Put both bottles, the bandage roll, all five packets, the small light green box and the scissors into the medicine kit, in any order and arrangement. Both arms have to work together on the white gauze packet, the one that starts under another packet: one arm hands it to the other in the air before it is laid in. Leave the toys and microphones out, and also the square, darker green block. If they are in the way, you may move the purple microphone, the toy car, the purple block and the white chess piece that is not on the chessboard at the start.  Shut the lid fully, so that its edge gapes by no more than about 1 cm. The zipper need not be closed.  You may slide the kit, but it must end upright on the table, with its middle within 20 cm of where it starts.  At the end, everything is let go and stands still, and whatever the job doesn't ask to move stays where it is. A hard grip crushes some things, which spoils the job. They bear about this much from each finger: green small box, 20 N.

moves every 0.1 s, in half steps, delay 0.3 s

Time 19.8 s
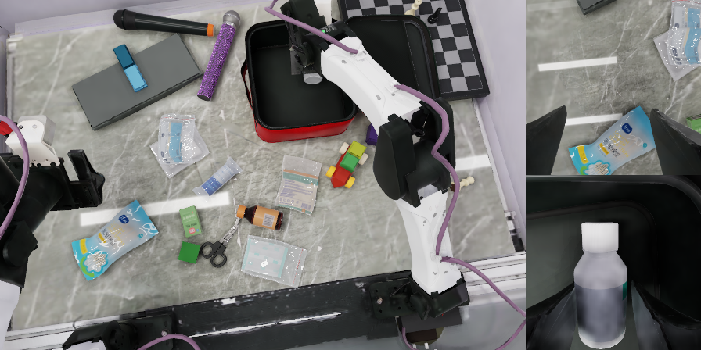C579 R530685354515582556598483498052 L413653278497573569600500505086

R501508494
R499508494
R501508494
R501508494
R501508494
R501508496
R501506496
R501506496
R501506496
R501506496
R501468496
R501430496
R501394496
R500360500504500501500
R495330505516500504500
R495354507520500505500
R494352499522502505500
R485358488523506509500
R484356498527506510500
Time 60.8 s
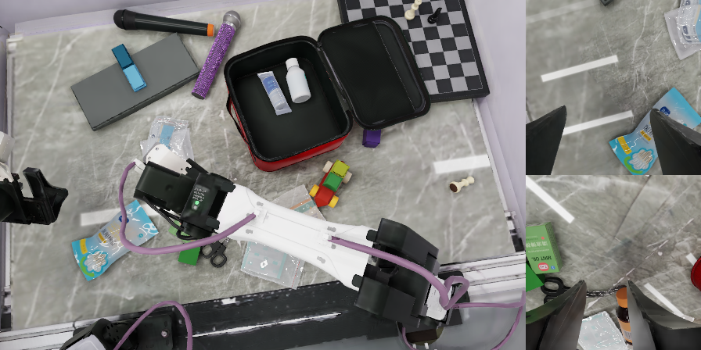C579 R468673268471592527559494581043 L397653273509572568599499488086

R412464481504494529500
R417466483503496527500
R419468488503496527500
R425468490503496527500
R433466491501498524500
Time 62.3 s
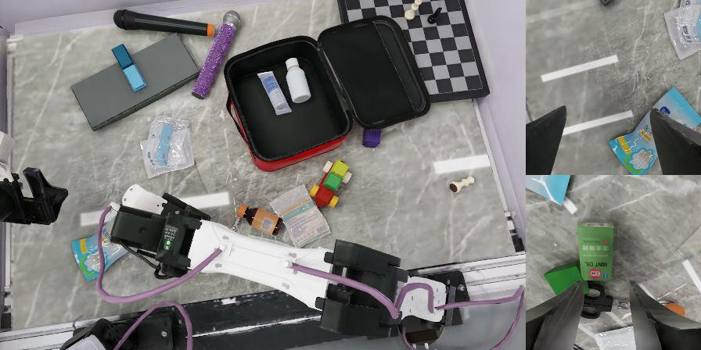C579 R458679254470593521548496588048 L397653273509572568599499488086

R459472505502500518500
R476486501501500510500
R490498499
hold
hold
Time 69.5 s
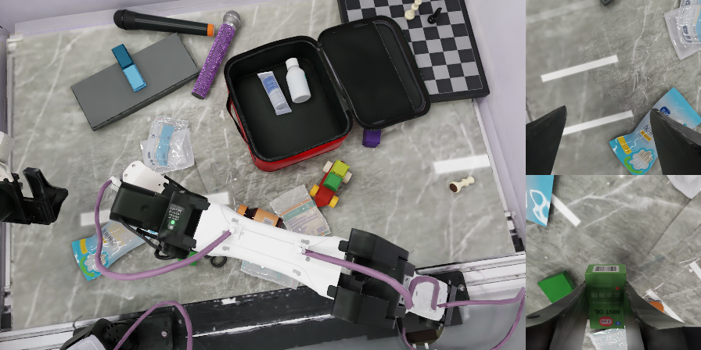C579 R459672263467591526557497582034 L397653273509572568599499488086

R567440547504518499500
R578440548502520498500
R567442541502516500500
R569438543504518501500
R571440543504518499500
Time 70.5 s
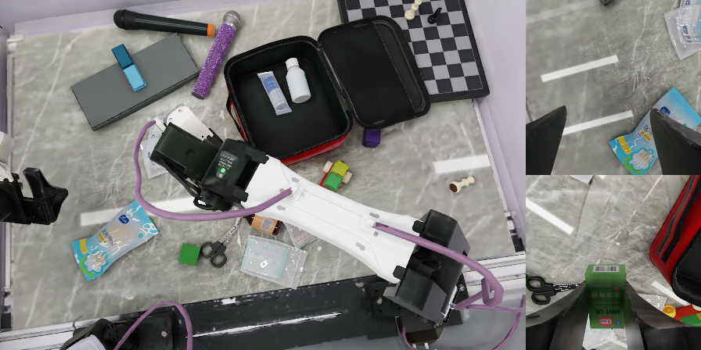C579 R479660281474590536572493569034 L397653273509572568599499488086

R572458539504514497500
R573460542504514497500
R574464540504514497500
R583466547504516497500
R572468537504514497500
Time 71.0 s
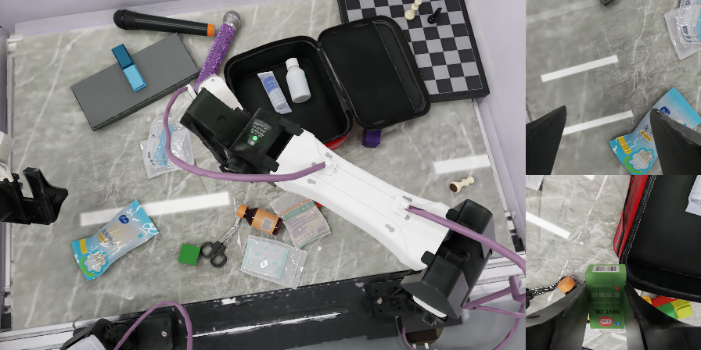C579 R490656291480589540579491560034 L397653273509572568599499488086

R574468540504514497500
R574468540504512497500
R581470547504514497500
R570470537504512499500
R572470539506514499500
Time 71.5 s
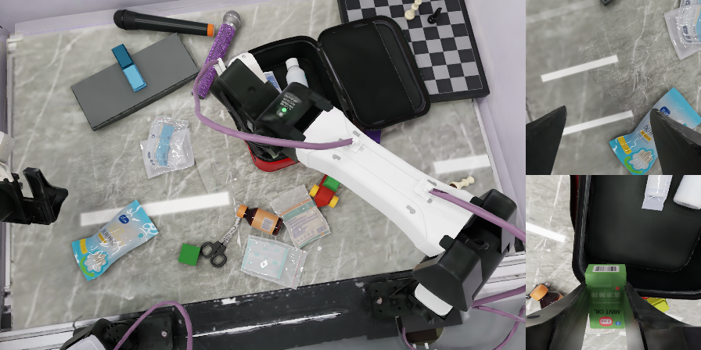C579 R501655300486589543585488552034 L397653273509572568599499488086

R570470537506512499500
R577468546508514499500
R563468540508512499500
R558474538508512499500
R548482532508512499500
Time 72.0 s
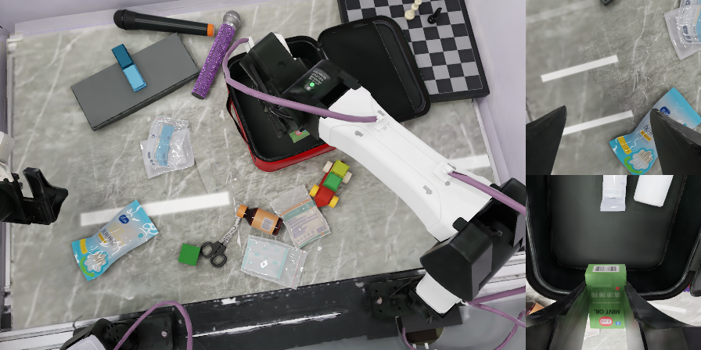C579 R513656309493590544589485544034 L397653273509572568599499488086

R543500530508510501500
R541518529508508501500
R530544520506504501500
R516556516508502501500
R502552514510500503500
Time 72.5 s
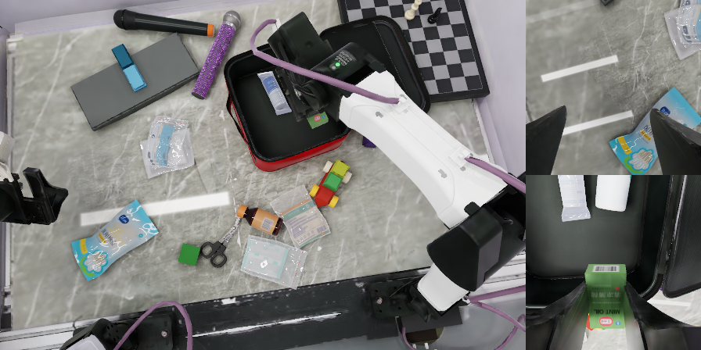C579 R523657316498589545592483536034 L397653273509572568599499488086

R498556516509500505500
R495556520509500505500
R496558518509500505500
R496546516508500503500
R498540514506500503500
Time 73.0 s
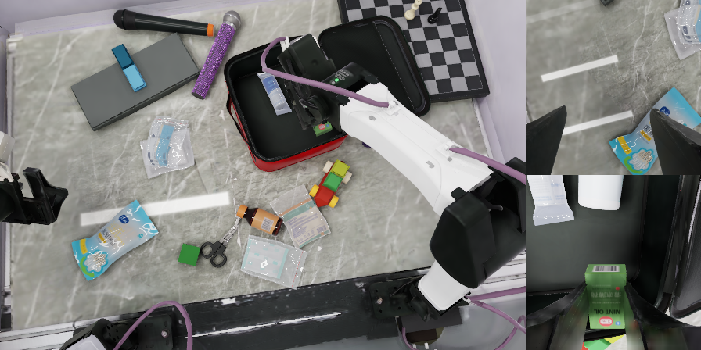C579 R526670316500589545592482535034 L397653273509572568599499488086

R496530516506500503500
R498526514
R501526510
R503524506
R503520506
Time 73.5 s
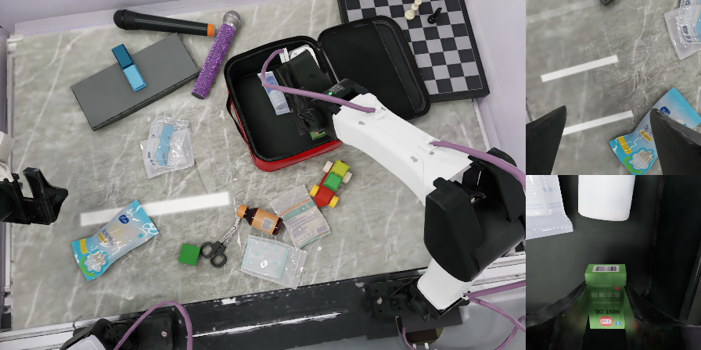C579 R526679317499588547592483535035 L397653273509572568599499488086

R503520506
R503520506
R503518504
R505512505
R505506505
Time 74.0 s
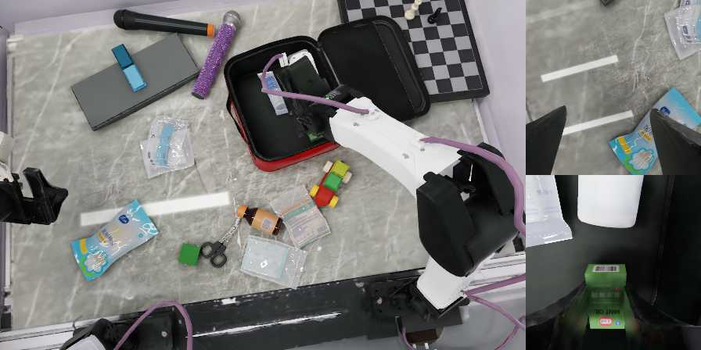C579 R525684317498588548592483535035 L397653273509572568599499488086

R505502505502500500514
R506502503500500500510
R506502503500500500508
R506500503
R504500502
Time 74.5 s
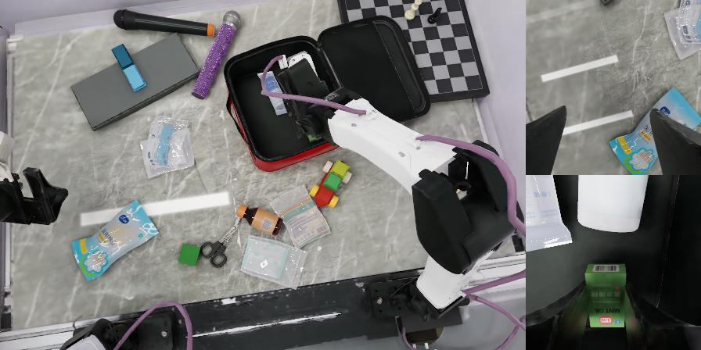C579 R525685317498588548592483535041 L397653273509572568599499488086

hold
hold
hold
hold
hold
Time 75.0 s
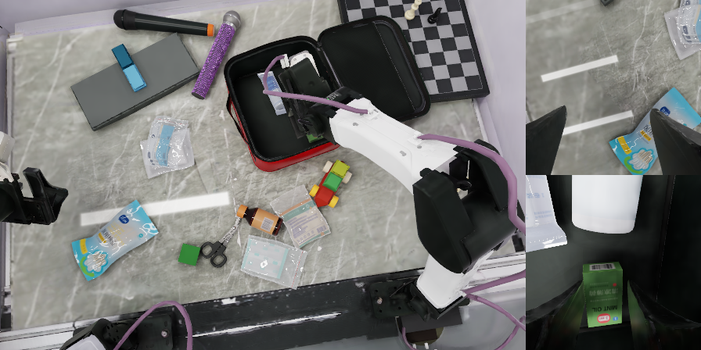C579 R526686318498588548592483535045 L397653273509572568599499488086

R498464498
R498426498
R498390498
R496354503
R495332505506500503500
R500330498
R501342478502498500500
R499356458498496500500
R489392428496486501500
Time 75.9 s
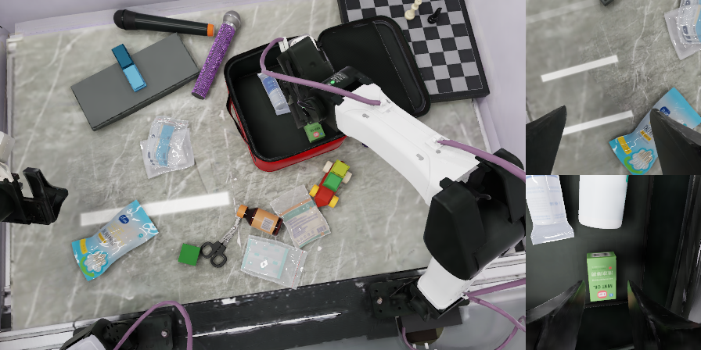C579 R525671320498588548592483535045 L397653273509572568599499488086

R478418408496478503500
R465442395497468508500
R460464390497464510500
R459482392497464510500
R454486399498466512500
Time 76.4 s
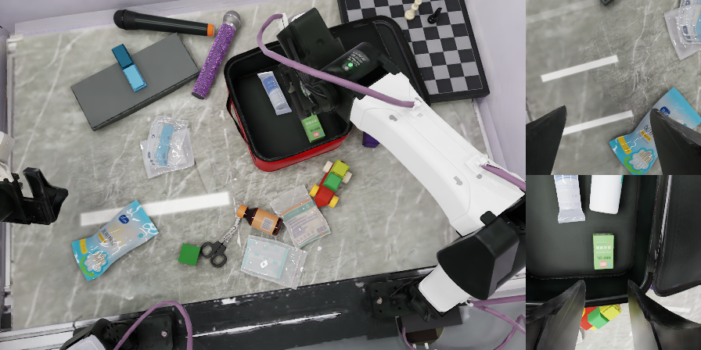C579 R523652314495587549591483539045 L397653273509572568599499488086

R459484428500474514500
R456488434502474516500
R456496434502472518500
R454506421502468516500
R456498436502472516500
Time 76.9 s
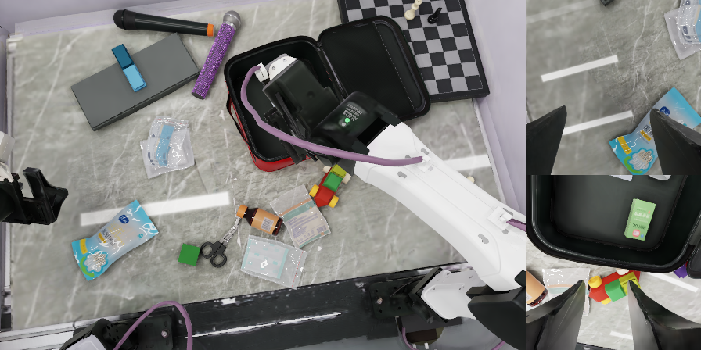C579 R517652296484589543581487557045 L397653273509572568599499488086

R451500439504472519508
R451510441503472521508
R452524431504468519506
R457512444502472518500
R452512447503472521500
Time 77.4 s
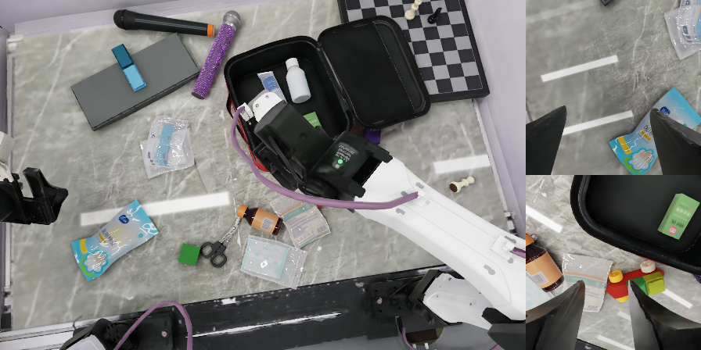C579 R512657284474589539572491569049 L397653273509572568599499488086

R450514449503472523500
R451524441503470521500
R455516446502474518500
R454510454504476519508
R458502464503480521508
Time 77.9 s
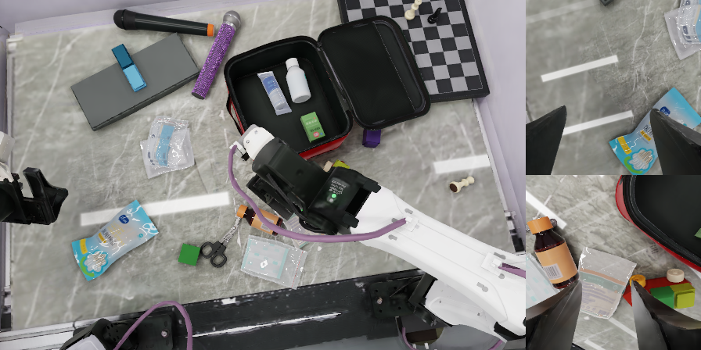C579 R508666273466588533561494579052 L397653273509572568599499488086

R462502467504480519506
R464498467502482516500
R465492471502484516500
R469490476502486516500
R475492477500488514500
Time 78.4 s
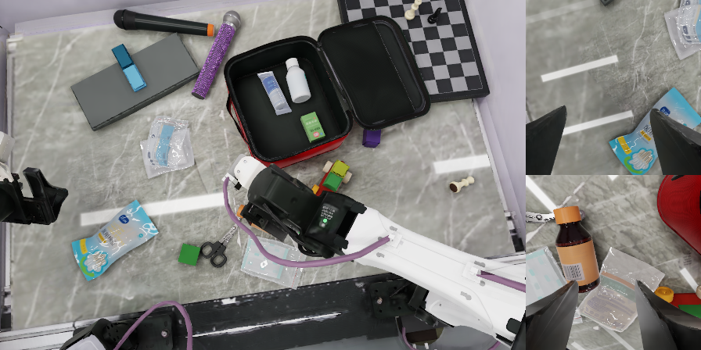C579 R504673265459587529552496586059 L397653273509572568599499488086

R477494477500488512500
R475492477500488512500
R475492477500488512500
R478490479499490510500
R482488484499492510500
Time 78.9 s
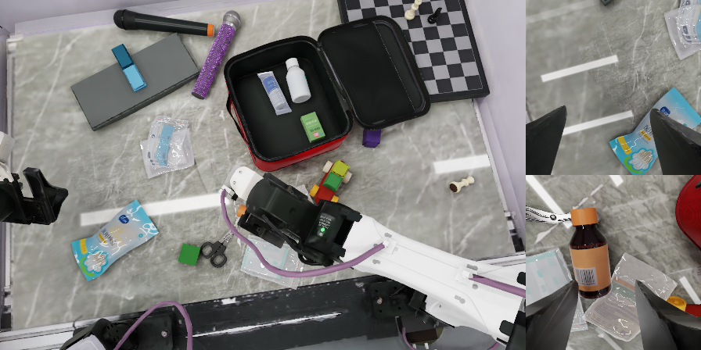C579 R501675262455585527547497588059 L397653273509572568599499488086

R483486488499492510500
R485488488499494508500
R487488488499494508500
R487486488499494508500
R489488491499494506500
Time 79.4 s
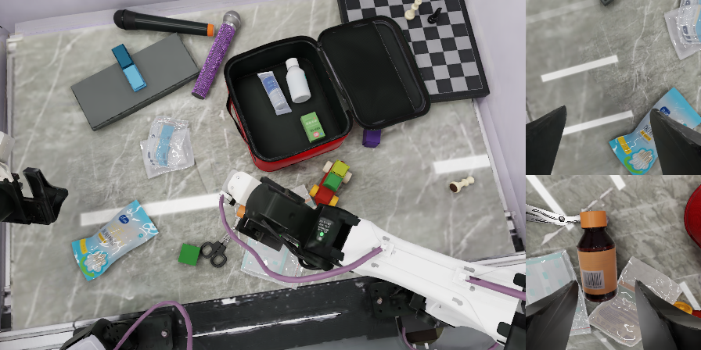C579 R500676261453584526545498589059 L397653273509572568599499488086

R491488493499496506500
R494490497
R496492499
hold
hold
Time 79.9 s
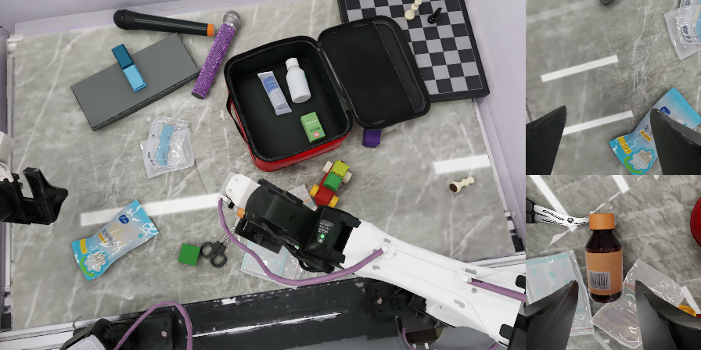C579 R499675259450583524543500590059 L397653273509572568599499488086

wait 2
R492524501500496498500
R482548502500492498500
R484568502500492498500
R490586501499494496500
R498572500
R494550501
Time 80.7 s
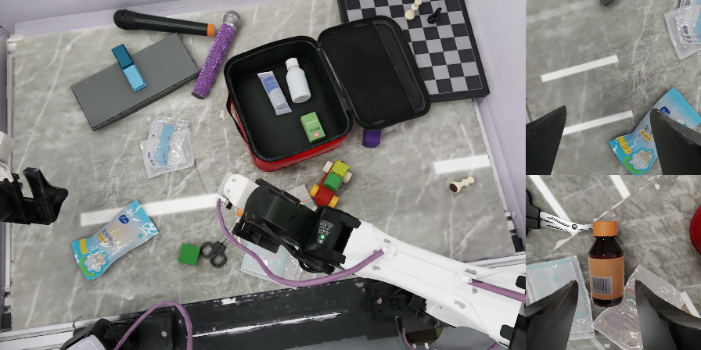C579 R497676260447582524541500591059 L397653273509572568599499488086

R489528505
R492518503
R498518502500500500493
R502518498498500498493
R504520497497500496486
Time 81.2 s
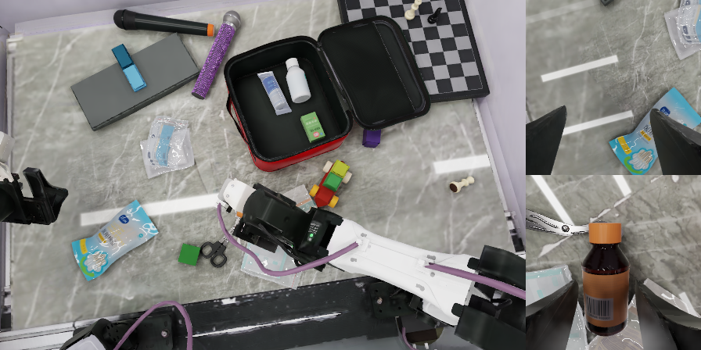C579 R496685260448582523539500592059 L397653273509572568599499488086

R504518499497500496486
R504516499497500496486
R502510498498500498486
R502508498498500498486
R502508500498500498493
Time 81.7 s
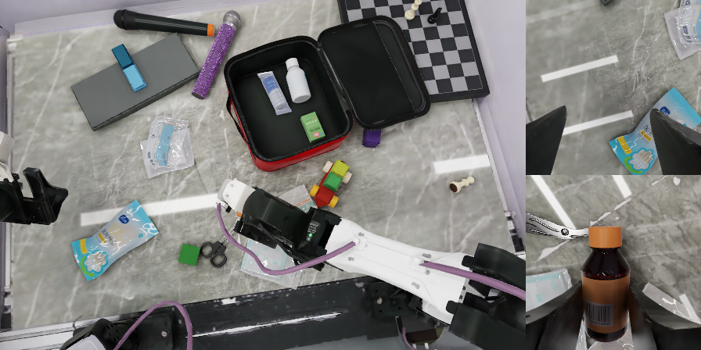C579 R496686260447582523539500592043 L397653273509572568599499488086

R502508500498500498493
R502494498498500498493
R504480499
R504456497
R506434499
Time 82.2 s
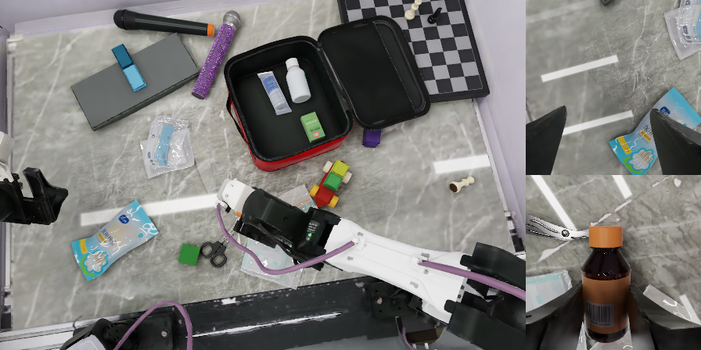C579 R495686260447582523539500592043 L397653273509572568599499488086

R504402499
R498372502
R489380505505500509490
R489408505507500509490
R498446502503500504490
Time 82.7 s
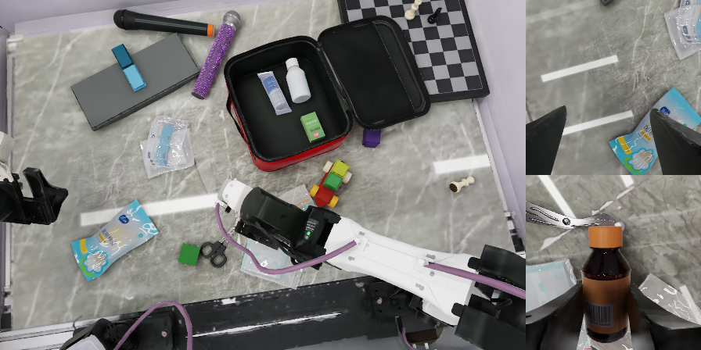C579 R497683259452585520539501592043 L397653273509572568599499488086

R502466500
R498464504503502504490
R491460507505502509490
R489460509505502509490
R489464509505502509490
